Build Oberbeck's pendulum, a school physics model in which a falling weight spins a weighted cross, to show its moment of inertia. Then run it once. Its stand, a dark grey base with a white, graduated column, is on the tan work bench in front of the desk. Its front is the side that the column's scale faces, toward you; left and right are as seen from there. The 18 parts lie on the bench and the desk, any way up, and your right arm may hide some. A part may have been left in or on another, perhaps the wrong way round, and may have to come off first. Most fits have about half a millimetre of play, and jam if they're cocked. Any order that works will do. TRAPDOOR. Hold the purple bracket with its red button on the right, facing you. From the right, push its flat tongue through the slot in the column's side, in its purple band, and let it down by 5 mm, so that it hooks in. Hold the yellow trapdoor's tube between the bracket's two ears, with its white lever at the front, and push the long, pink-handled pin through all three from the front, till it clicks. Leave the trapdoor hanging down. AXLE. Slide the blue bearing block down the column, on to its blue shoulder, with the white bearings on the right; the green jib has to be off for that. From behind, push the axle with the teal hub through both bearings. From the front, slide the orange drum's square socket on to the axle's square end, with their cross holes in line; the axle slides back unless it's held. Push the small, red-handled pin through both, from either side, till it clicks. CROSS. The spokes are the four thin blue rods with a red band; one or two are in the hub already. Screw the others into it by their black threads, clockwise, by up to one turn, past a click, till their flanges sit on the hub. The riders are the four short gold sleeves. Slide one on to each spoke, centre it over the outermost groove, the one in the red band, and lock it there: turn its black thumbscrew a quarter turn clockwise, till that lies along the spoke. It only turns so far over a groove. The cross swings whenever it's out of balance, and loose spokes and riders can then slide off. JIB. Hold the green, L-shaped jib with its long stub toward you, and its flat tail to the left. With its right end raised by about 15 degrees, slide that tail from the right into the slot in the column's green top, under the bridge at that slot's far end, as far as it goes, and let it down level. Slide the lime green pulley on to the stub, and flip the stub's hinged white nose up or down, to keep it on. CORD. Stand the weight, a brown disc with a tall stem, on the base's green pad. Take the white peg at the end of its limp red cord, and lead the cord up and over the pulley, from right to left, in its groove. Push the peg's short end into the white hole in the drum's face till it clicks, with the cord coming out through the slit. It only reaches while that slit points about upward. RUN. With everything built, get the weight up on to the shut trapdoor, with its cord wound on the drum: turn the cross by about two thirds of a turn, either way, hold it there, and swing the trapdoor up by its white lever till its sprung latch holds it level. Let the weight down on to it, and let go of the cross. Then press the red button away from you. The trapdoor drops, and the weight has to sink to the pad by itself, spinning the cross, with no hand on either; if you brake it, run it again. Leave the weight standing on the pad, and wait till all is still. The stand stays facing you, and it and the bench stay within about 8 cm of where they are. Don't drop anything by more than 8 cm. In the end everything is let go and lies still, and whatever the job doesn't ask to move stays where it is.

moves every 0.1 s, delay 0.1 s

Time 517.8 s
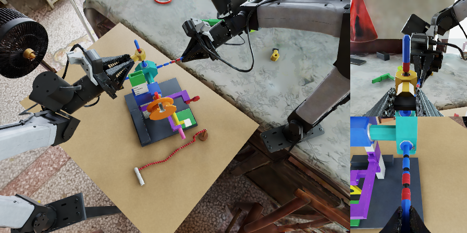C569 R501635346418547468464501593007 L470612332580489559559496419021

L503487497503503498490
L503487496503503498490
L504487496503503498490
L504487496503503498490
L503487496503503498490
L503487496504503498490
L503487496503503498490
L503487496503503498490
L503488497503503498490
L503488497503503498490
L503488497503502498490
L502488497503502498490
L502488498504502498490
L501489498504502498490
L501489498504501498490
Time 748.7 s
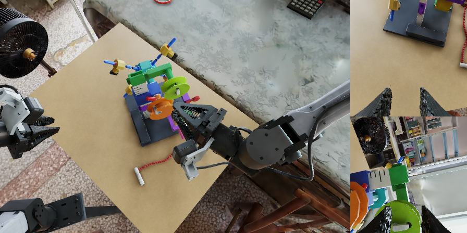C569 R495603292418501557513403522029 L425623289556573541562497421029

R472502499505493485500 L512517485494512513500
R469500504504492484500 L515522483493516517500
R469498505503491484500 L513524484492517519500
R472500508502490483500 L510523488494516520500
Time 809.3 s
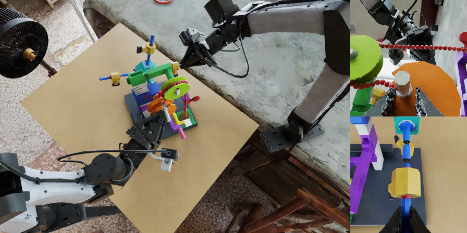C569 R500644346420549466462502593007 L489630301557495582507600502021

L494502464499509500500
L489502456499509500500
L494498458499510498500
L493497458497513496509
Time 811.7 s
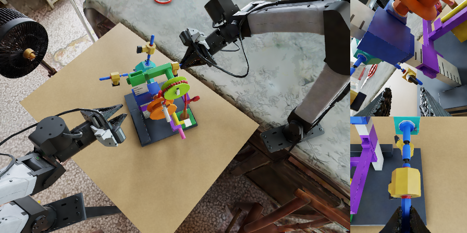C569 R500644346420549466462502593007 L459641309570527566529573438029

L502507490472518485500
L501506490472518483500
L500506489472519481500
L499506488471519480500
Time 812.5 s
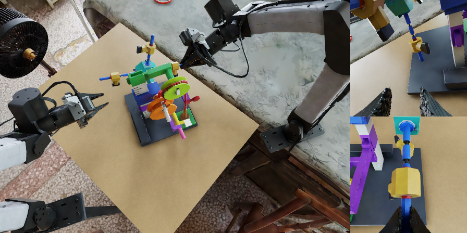C569 R500644346420549466462502593007 L443646320577532556545534418029

L505492483485518480500
L507491482487517481500
L508490483488516482500
L505490487489515483500
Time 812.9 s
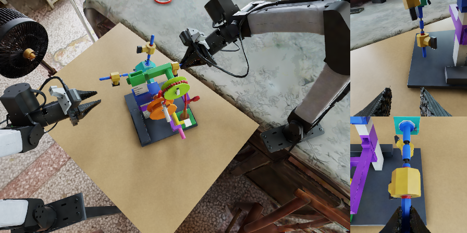C569 R500644346420549466462502593007 L437648322581528551549515414029

L507488487491515484500
L515488486493515485500
L521489485494516486500
L524490486495516487500
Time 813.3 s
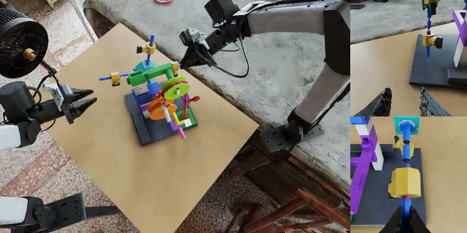C569 R500644346420549466462502593007 L434648324582525551551506414029

L525489487496516488500
L525488488497515488500
L526488487497516489500
L525488485498516490500
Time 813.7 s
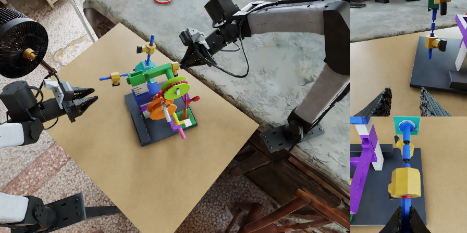C569 R500644346420549466462502593007 L435649326583523551552501414029

L523488483498516492500
L522488482499516492500
L522489481499516493500
L522490480499516493500
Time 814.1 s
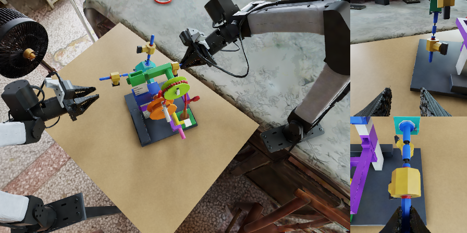C569 R500644346420549466462502593007 L435649327583522551552500415029

L522490480498516493500
L519491481498515493500
L513493484498512494500
L509496486498510495500
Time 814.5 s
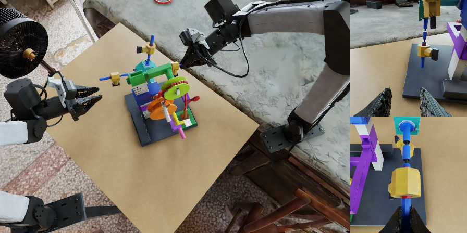C569 R500644346420549466462502593007 L439647325588519545545499411029

L506498488498508496500
L505499491498506497500
L503499494498504498500
L502500497
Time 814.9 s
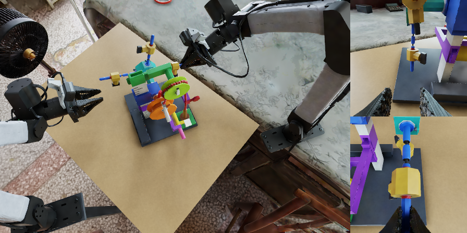C569 R500644346420549466462502593007 L441646322591516539540497408029

hold
hold
L499502500
hold
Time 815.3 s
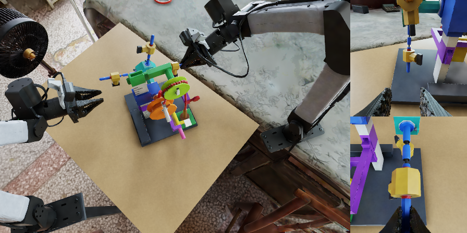C569 R500644346420549466462502593007 L441646322591516537538496408029

R494514498497500507500
R488527496495500513500
R489528495494500513500
R485529494496501508500
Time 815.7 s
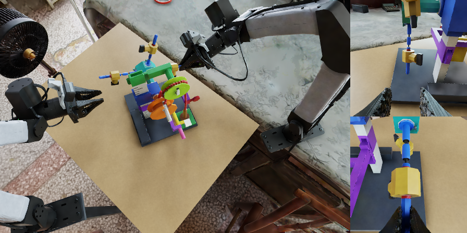C569 R498649345416540463461503592008 L441646321591516537538496408029

R482525496500502503500
R481527495
R486522495
R486518494501503502500
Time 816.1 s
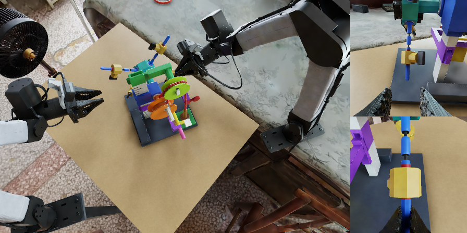C569 R493655344415536462460503592008 L441646321591516537538496408029

R487515495500503504500
R486514494499503505500
R487512495499503505500
R489510496499503505500
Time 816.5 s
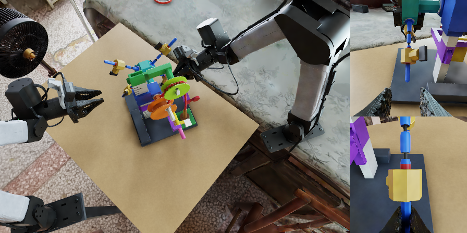C569 R490658343413531462461502592008 L441646321591516537538496408029

R490508496499503505500
R490507496499503504500
R491507497499503504500
R493506497499503503500
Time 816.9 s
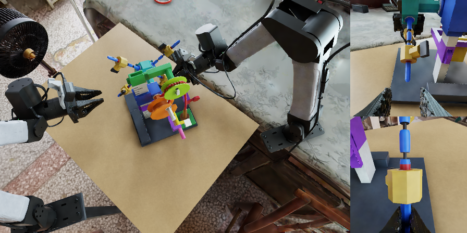C569 R488660342412527462461503592008 L441646321591516537538496408029

R495504498500503502500
R497503499501503501500
R498503499
R498503499
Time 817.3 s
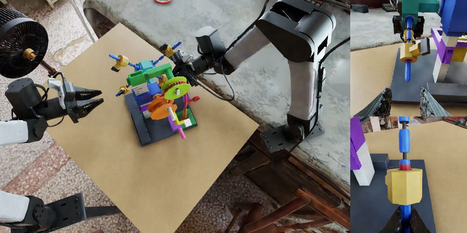C569 R487660341411525462461503592008 L441646321591516537538496408029

R498503499
R498503500
R498502500
R499502500
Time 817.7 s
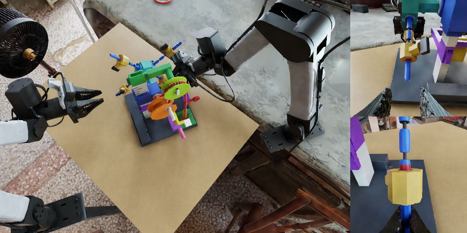C569 R486661341410524463462502593008 L441646321591516537538496408029

hold
hold
hold
hold
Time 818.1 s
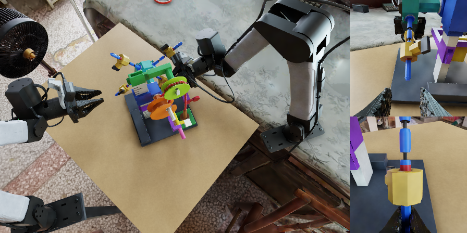C569 R486661341410525464463502593008 L441646322591516538539496408029

hold
L505495507505498498500
L510490513510496495500
L516497514509497493500
L518502510507498493500
L512499506505498495500
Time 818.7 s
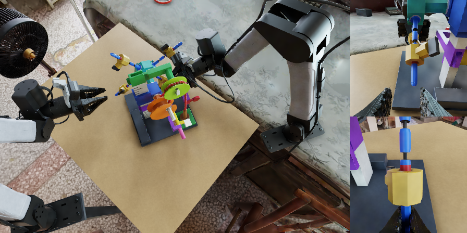C569 R486661341410525464463502593008 L445649325591512539540496409029

L511495504504499497500
L511494503503499499500
L513499502
L510500503501500500500
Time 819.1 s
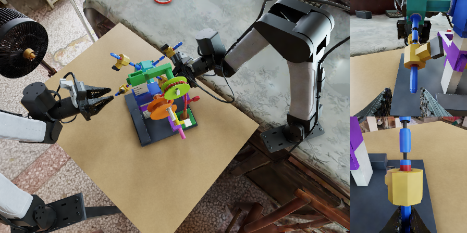C569 R486661341410525464463502593008 L448650325591510540540496409029

L508498504
L508495505502500499500
L510494506503501499500
L508494506503501499500
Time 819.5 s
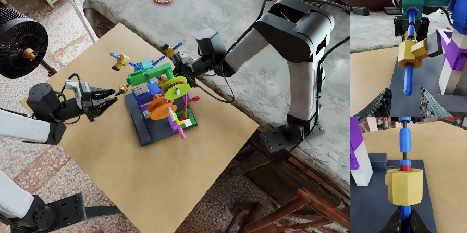C569 R486661341410525464463502593008 L450652325591512539540494408029

L508492506504501499500
L508492506504501499500
L508492505504500499500
L505492505503500499500
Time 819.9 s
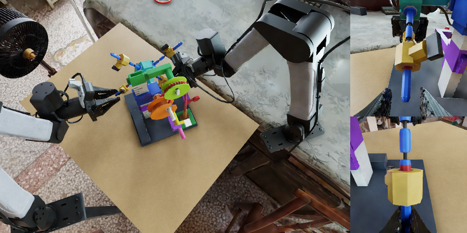C569 R486661341410525464463502593008 L452652326592512538538494408029

L503492505504500499500
L502492505504500499500
L502492505504500499500
L502492505504500499500
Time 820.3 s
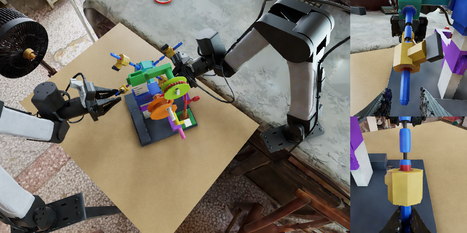C569 R486661341410525464463502593008 L452652326592512538538494408029

L502492504503500499500
L502495502
L501497501
hold
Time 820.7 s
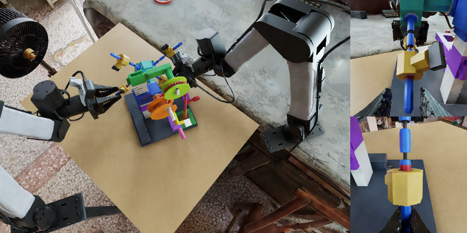C569 R486661341410525464463502593008 L453650327592510538538496408029

hold
L502499500
L503499499501500499500
L503499499
hold
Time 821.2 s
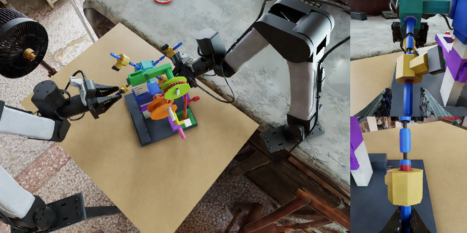C569 R486661341410525464463502593008 L454649327592509538538497408029

hold
hold
L500502499
L500502499
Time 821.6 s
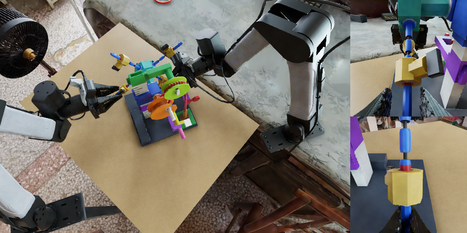C569 R486661341410525464463502593008 L454649327592508538538498408029

L500502498499501501495
L500501498499500501495
L500501499499500501495
L500501499499500501495
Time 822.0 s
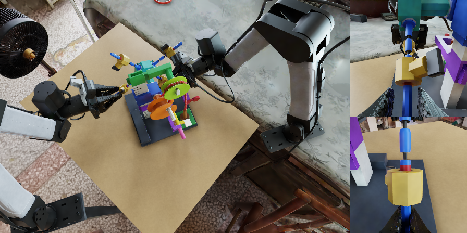C569 R486661341410525464463502593008 L454649327592508538538497408024

L500501499499500500495
L500501499499500500495
L500500499499500500495
L500500499499500500495
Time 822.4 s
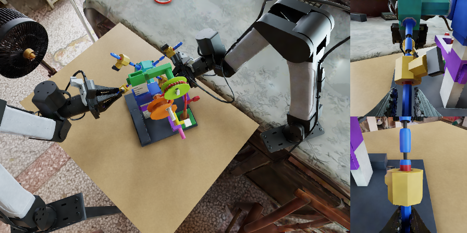C569 R486661341410525464463502593008 L454649327592509538538497408017

L500500499500500500495
L500499499500500500495
L500499499500500500495
L500499499500500500495
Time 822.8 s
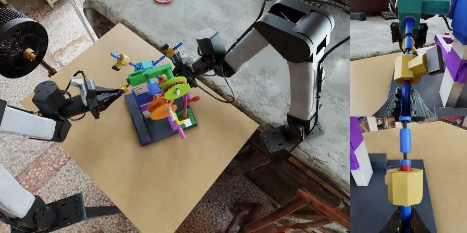C569 R486661341410525464463502593008 L454650327592509537538496407008

L499499500500500500495
L499499500500500500495
L499499500501500500495
L499499500500500500508
hold
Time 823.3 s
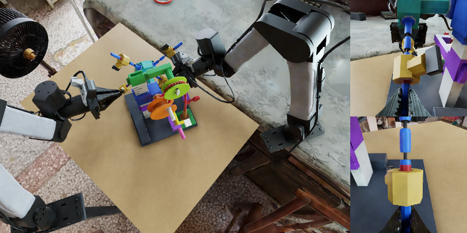C569 R486661341410525464463502593008 L454650327592509537538496407007

hold
hold
hold
R499496500500499501514
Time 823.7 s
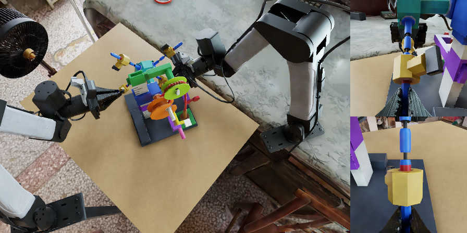C569 R486661341410525464463502593008 L454650327592509537538496407007

R498492500501498503514
R500490501501498503509
R501487502502498503500
R505487502502498503500
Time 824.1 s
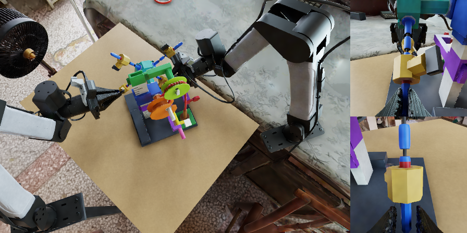C569 R486662340411526464463504593021 L454650327592509537538496407007

R507485502502498504500
R511482505503498505500
R515482504503497505500
R514478506504496506500
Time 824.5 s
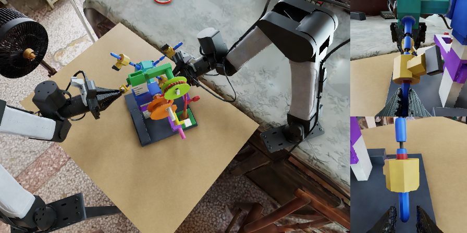C569 R489662343410528466466504594021 L454650327592509537538496407007

R512475506505495507500
R512477504504494506500
R514481503504494505500
R514485504504494504500
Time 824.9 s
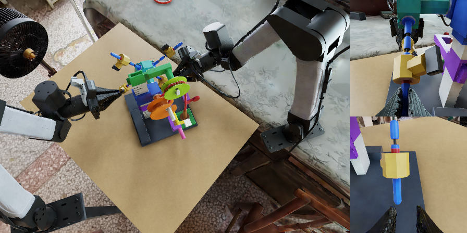C569 R494660346410529467466502594021 L454650327592509537538496407007

R514487505504494503500
R514489507505494502495
R514488510506495501495
R516486508507495501495
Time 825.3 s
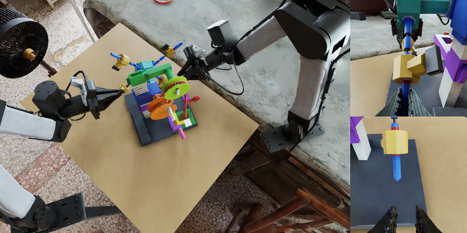C569 R499662348411533467466502594018 L454650327592509537538496407007

R517485505507494500495
R519484501508493498495
R519484500509493496495
R520484493511492493495
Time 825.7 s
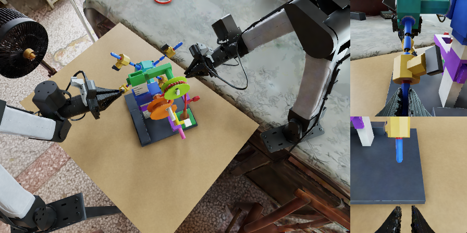C569 R506662350415541467463498593010 L454650327592509537538496407007

R520485486513490490495
R522489478514488487495
R523492473515488485500
R520493473516488484500
